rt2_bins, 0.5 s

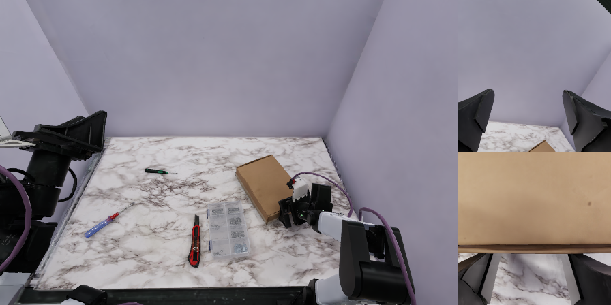R 316 -299 31, 65 31 -69, 41 -91 -2, 70. L 258 234 522, 86 -14 48, -38 -80 46, 80. Camera -126 -44 816, 70 -3 -71, -2 -100 2

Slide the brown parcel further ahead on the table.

0 174 149 127 129 126 127 33 128 128 128 128 128 128 0
